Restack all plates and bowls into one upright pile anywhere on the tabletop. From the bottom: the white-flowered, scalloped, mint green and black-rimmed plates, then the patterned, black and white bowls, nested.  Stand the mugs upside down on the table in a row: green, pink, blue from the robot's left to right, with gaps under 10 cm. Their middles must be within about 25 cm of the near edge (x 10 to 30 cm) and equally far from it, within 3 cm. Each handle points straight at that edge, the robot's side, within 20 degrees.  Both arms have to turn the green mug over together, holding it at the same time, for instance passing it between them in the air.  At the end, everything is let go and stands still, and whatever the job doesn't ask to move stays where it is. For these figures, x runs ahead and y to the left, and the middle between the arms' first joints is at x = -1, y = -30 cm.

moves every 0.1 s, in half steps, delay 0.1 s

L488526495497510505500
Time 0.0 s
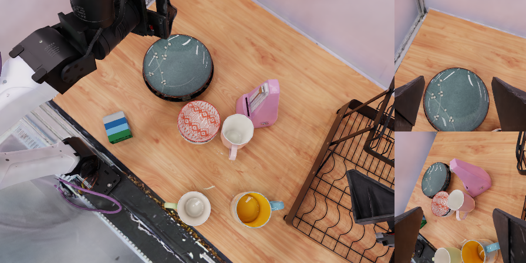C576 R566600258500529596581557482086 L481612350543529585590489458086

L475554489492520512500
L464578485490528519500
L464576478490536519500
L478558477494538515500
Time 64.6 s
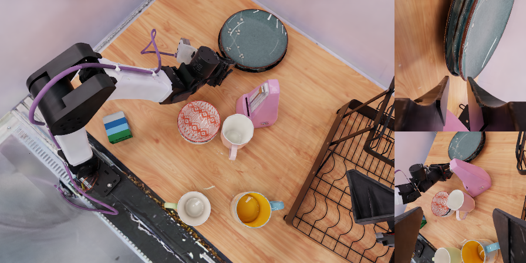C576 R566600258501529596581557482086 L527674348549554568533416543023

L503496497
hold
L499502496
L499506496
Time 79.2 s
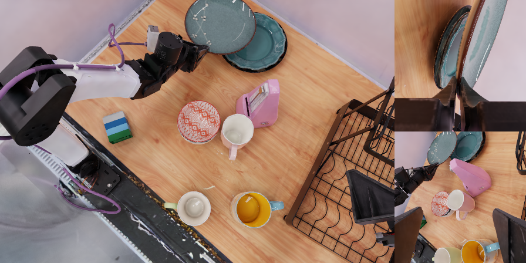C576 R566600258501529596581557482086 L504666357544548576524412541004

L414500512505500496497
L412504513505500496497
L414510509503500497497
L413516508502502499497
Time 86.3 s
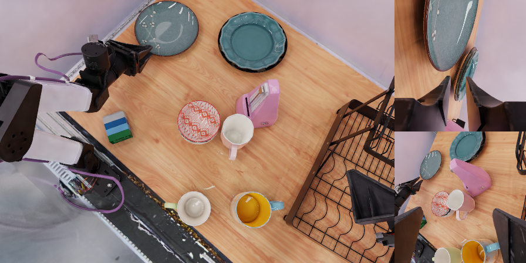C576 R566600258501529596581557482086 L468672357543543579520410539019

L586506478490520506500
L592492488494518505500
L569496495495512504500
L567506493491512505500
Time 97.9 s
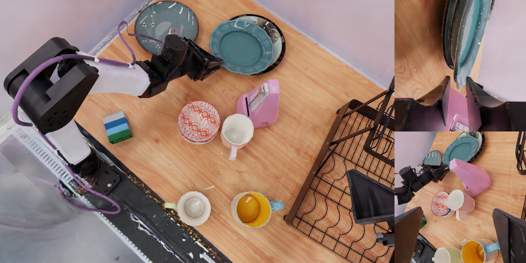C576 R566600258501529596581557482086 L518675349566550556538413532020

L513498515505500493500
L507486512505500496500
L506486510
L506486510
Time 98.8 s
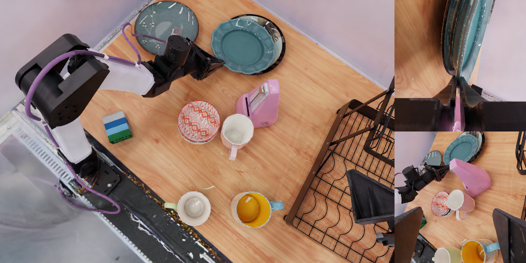C576 R566600258501529596581557482086 L520674350568547557535412531004

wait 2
L497486503508500494497
L498470501514500486497
L497456500519500479497
L498442501525500471497
L501442502524500472497
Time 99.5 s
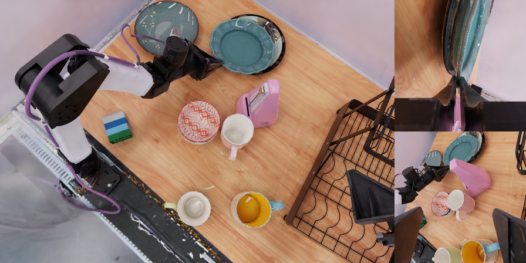C576 R566600258501529596581557482086 L519674350569544558533410529004

L507442502522500476497
L509444505519502479497
L511444507517502480497
L509444505517502480497
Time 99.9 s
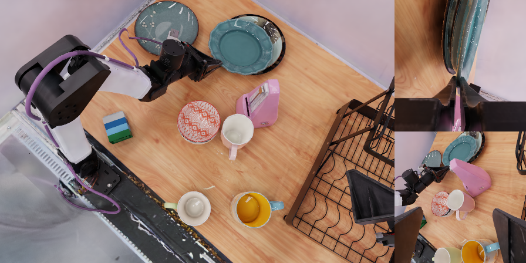C576 R566600258501529596581557482086 L518674350569542559532409527004

L511444504517502480497
L512446505517502480497
L512446505516502482497
L514446507514502483497
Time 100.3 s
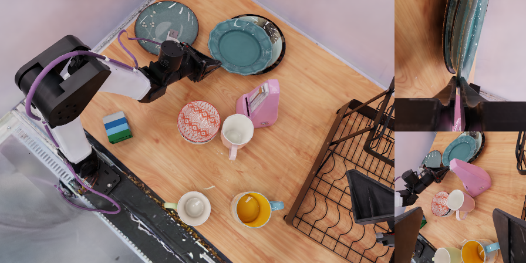C576 R566600258501529596581557482086 L518674350570541559531409527004

L515446508514502483497
L515448508513500484497
L514454507511500485497
L509462505508500488497
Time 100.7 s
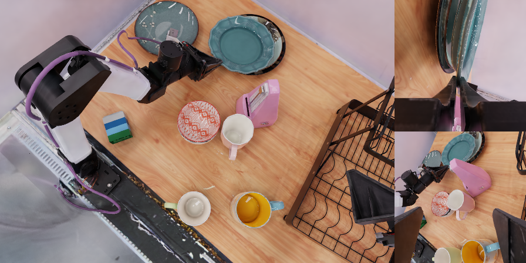C576 R566600258501529596581557482086 L518672350571537560528407524004

L508470504506500492497
L506478501503500495497
L504484499
L504488499
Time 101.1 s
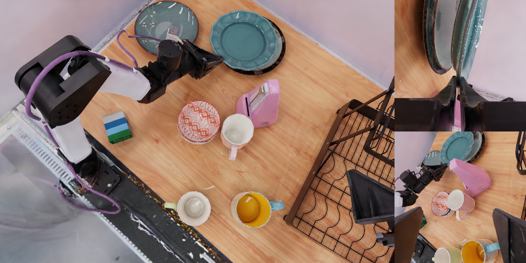C576 R566600258501529596581557482086 L519669351572533561525406521004

L503490500
L503494500
hold
hold
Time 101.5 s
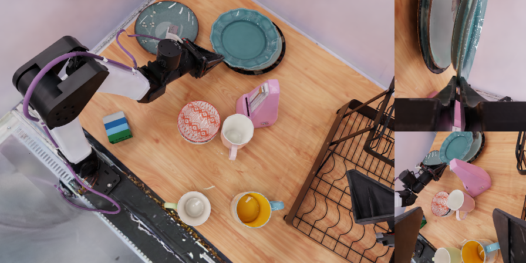C576 R566600258501529596581557482086 L519667351572532561524405521004

hold
L495474504
L490450506
L462454514500492500497
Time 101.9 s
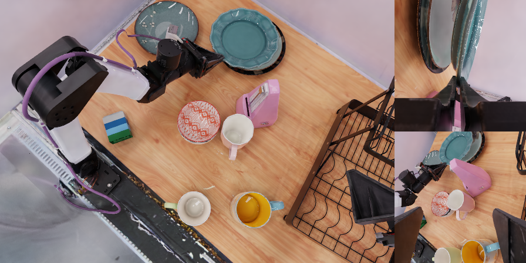C576 R566600258501529596581557482086 L519666351572532561525405521004

L438468523502486499497
L419498531498480501497
L401536531492476506497
L397558526489476509497
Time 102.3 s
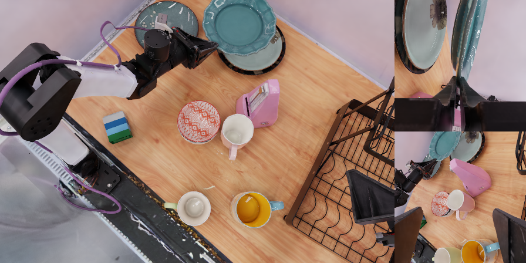C576 R566600258501529596581557482086 L510656355569527567519404519004

L401554522491476505497
L403542524494476502497
L404526525499478498497
L408514527503478497497
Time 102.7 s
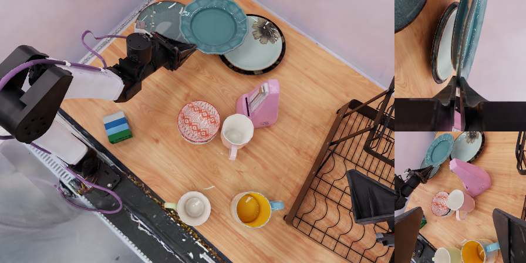C576 R566600258501529596581557482086 L495664358559533574519406527004

L408512527503478497497
L410516523503480497497
L412522519500482497497
L415528516499484498497
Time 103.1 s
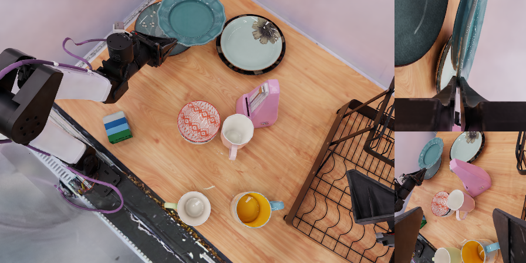C576 R566600258501529596581557482086 L481664364550531581514405527004

L424532512497486500497
L438532507499488498497
L450532503497492500497
L467532498
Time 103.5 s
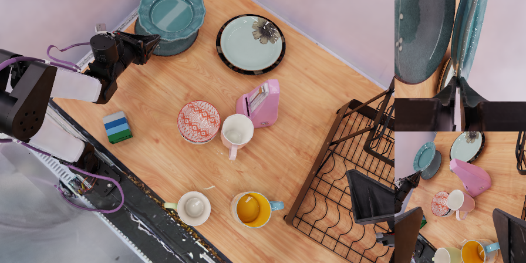C576 R566600258501529596581557482086 L470665367542529586510404527004

L482544494
L489554491494502502497
L494564487493502504497
L493568485490502503497
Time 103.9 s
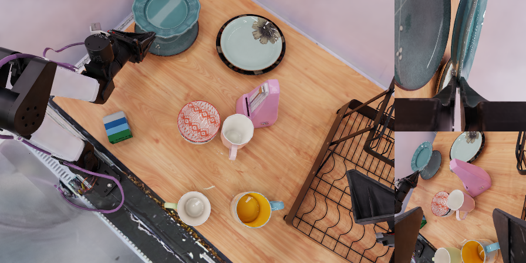C576 R566600258501529596581557482086 L468665369542527587509404525004

L491562486491500505497
L491554489493500504497
L491550489494500502497
L490548488494500502497
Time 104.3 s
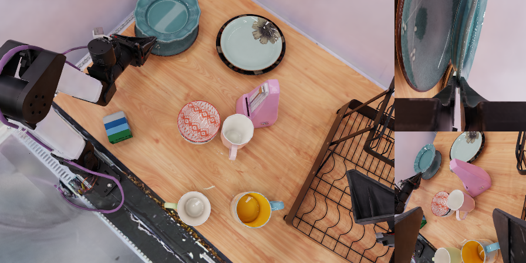C576 R566600258501529596581557482086 L468669368542528586509404526004

L490546488493500504497
L488542486493500504497
L490538488493500504497
L491538486493500504497
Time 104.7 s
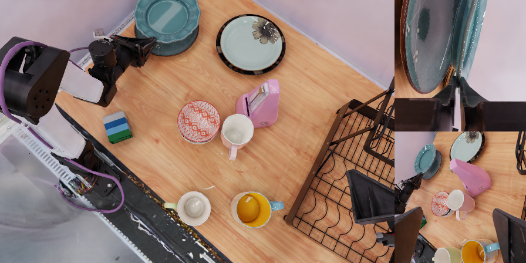C576 R566600258501529596581557482086 L468670369542527587509404525004

L491542486490500503497
L491542486490500503497
L494530490493500504497
L499512496
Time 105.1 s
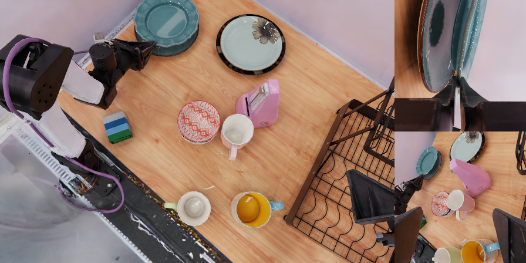C576 R566600258501529596581557482086 L467676367541532585510405530004

L501496502
L503490503
L503492503
L501494502
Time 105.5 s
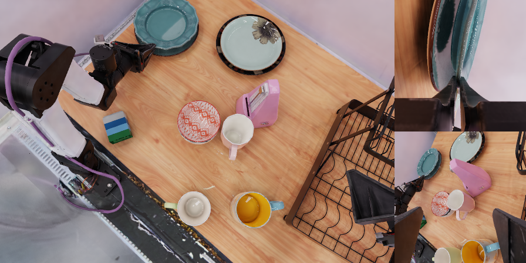C576 R566600258501529596581557482086 L467676366541531586510405530004

L501496502
L501496502
L501496502
L501496502
L501496502
L501496502
L501496502
L501496502
L501496502
L501496502
L501496502
L501496502
L501496502
L501504502
L501510502
L501516502
L501524502
L500532500
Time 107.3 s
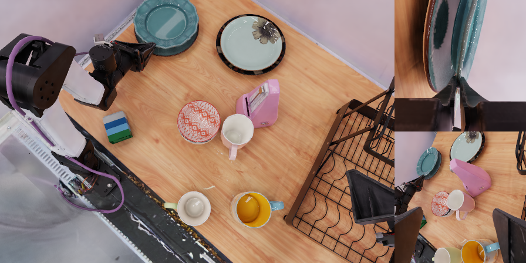C576 R566600258501529596581557482086 L467675367541529586510404528004

L500536497
L502528499
L502520499
L502512499
